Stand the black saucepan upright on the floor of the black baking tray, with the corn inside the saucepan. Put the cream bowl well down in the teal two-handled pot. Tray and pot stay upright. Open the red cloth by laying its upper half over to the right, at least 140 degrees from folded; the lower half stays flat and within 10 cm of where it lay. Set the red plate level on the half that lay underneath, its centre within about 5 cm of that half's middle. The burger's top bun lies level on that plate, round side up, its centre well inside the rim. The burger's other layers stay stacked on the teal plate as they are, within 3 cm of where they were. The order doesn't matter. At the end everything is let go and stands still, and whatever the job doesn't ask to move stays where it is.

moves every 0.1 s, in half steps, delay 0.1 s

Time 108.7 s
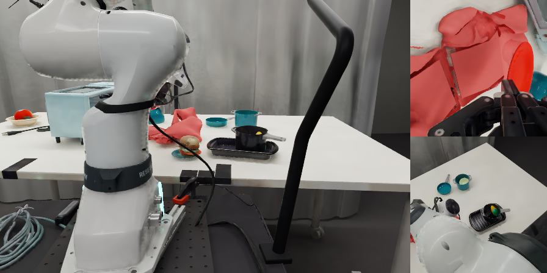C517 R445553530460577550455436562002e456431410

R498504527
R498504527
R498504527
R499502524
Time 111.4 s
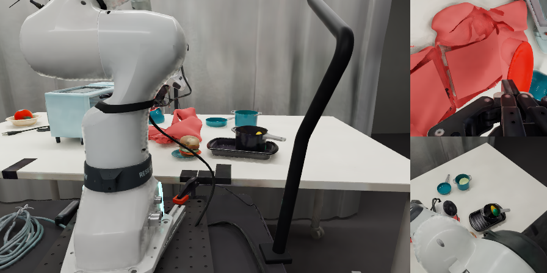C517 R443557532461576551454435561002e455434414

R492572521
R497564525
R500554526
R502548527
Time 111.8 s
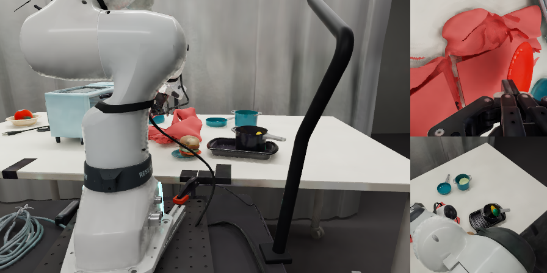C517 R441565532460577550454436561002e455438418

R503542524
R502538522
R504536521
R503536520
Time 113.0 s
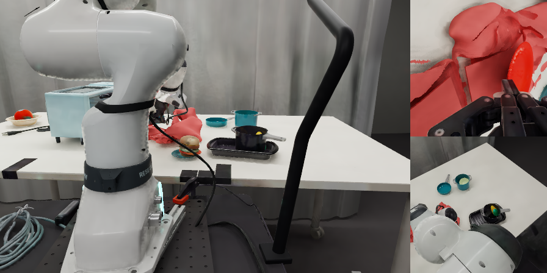C517 R441572534460576551454435561002e455443423

R503508505
R502502503
hold
R500494500
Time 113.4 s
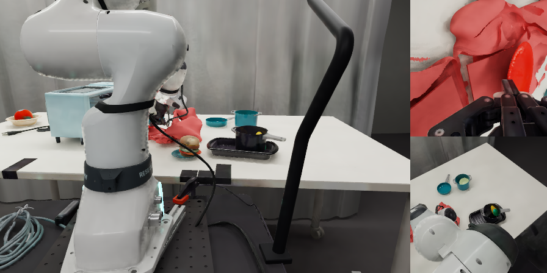C517 R441574536460577551454436561002e455444425

R499496498
R500496496
R500498496
R500498496
R500498496
R500498496
R500498496
R500498496
R500498496
R500498496
R500498496
R500498496
R500496496
R498496497
R499496498
hold
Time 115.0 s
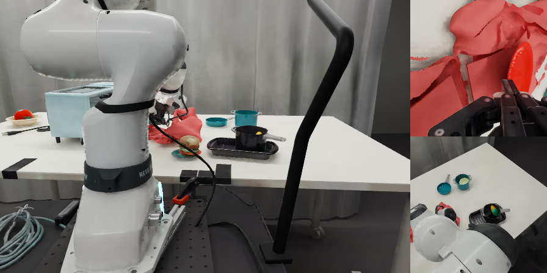C517 R442574535461577551454436561002e455444424

hold
hold
hold
hold
R500500500500500500519
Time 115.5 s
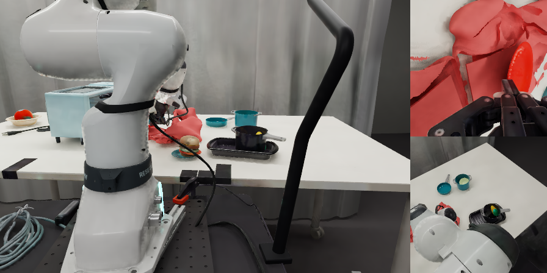C517 R442573535461577551454436561002e455444424

R500500500500500500519
R500500500500500500518
R500500500500500500508
hold
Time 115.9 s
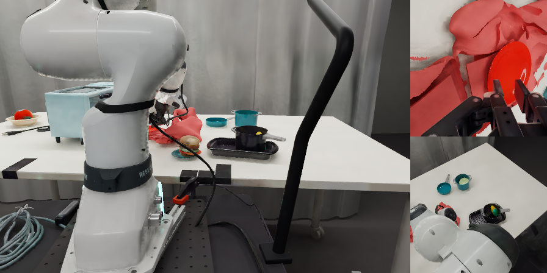C517 R442573535461577551454436561021e455444424

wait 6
R507498489
R517494478
R519490474
R521486477
R519480481
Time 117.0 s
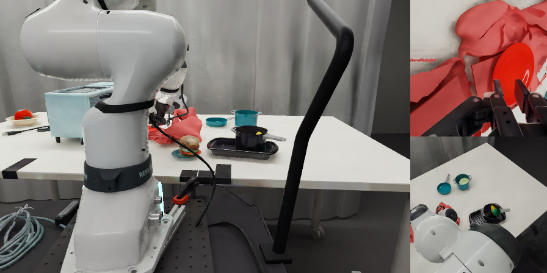C517 R443573533461577550454436562021e455442423

R517474485
R516468488
R515460490
R514466496
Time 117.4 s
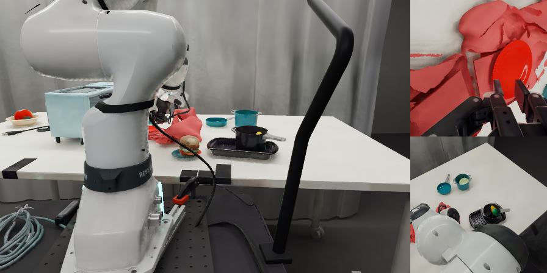C517 R445569531462577551454436562021e456440420

R513474499
R515484505488508500500
R517492508481520500500
R522500517473530498500
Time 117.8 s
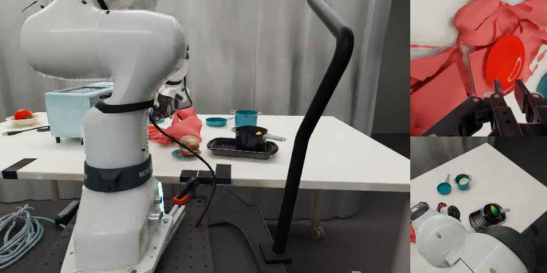C517 R447566531463578550456438565021e456438418

R526504526471538495500
R527510535468542494500
R527514544467544492500
R532522551469546491500
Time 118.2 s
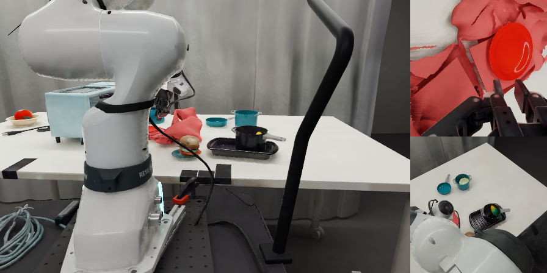C517 R450564533473586543469450581021e452438418

R533528553467546492500
R532532551467544492500
R533532550465544493500
R534528547466542491500
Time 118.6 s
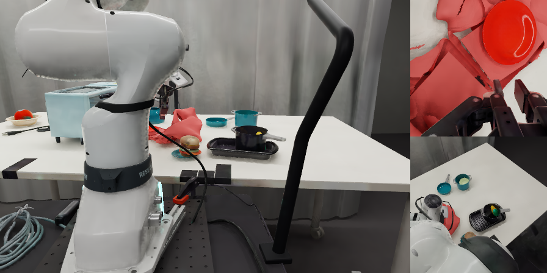C517 R454566537484593533489465593021e446442421

R532526544466542491500
R532522537468538490500
R532520532470534490500
R531516523473532491500
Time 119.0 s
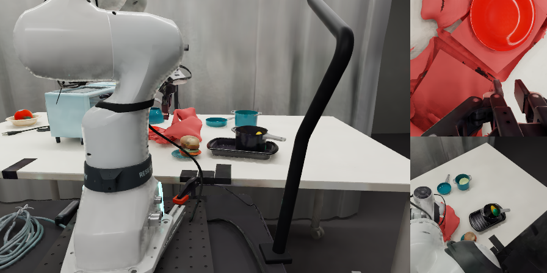C517 R458567540491597521508480598021e442447424

R531512516475530490500
R531506504472532489500
R533500496468536490500
R536484489472530489500
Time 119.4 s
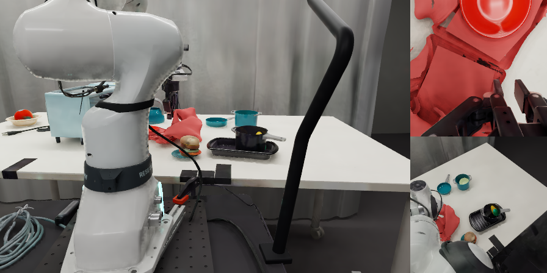C517 R462566538494599509525492597021e440451427

R543472485476522489500
R544458480485512491500
R545448474490506492500
R545440467494502494500
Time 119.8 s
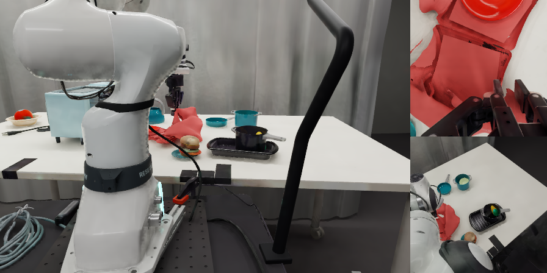C517 R469561536497600502534499594021e441450427

R546436457495500496500
R551442445
R554450436
R557466429496496498500
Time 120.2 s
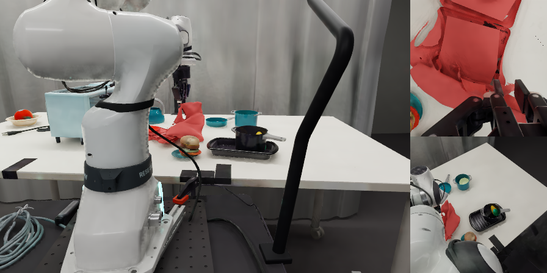C517 R477553531499600502536499593021e443445423

R558478426496494498500
R559492428496494498500
R559502433499494498500
R561514439501492497500
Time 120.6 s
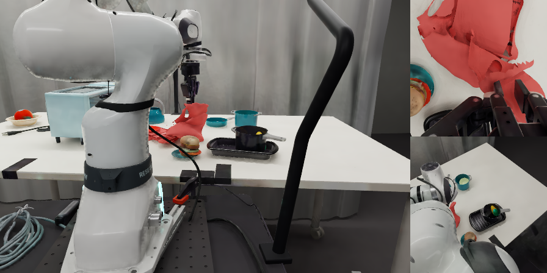C517 R487551522498600500537501593021e446440419

R562522440501492497500
R558534445501492497500
R557544451501494497500
R550550459501494497500
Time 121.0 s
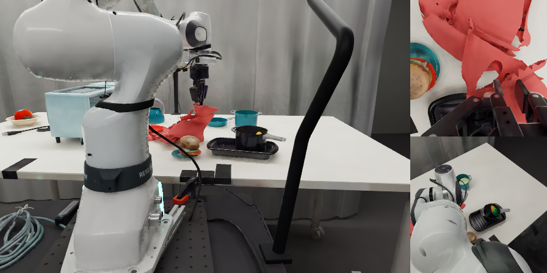C517 R496556513499600499536501593021e449437417

R539550469
R528546480
R514532496
R511530503
